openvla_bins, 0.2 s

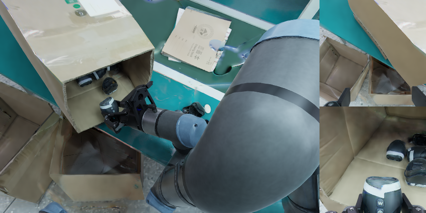R -154 8 753, -77 -17 62, 57 -63 54, 54. L -401 -64 404, -7 -1 100, 100 -3 7, 88. Camera 756, 3 -47 -88

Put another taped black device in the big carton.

120 124 131 128 128 128 41 128 128 128 128 128 128 255
